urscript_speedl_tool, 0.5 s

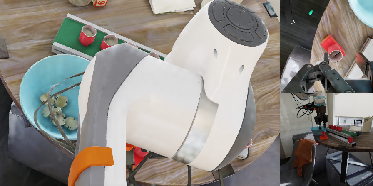R 212 614 244, 3 100 -1, -11 1 99, 55. Camera 711, 28 85 45, 95 -31 0

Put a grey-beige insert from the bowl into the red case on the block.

speedl(in_tool([0.036, 0.020, -0.005, 0.08, -0.02, -0.68]), a=5)
rq_move(99)
